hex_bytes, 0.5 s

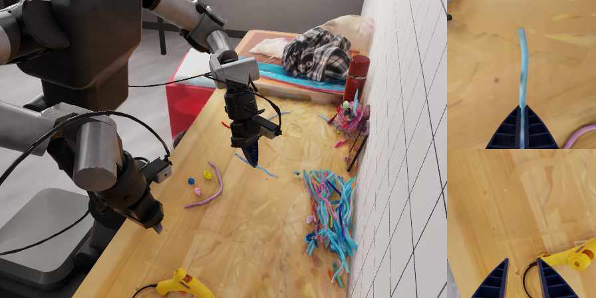R -162 669 592, 19 94 27, 81 0 -58, 29. L 86 761 930, 21 94 -28, -62 -9 -78, 3. Camera 831, 0 61 80, 100 1 0

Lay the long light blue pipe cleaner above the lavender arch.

800800800800800800B8C8EBCCAA2F716803861FFF
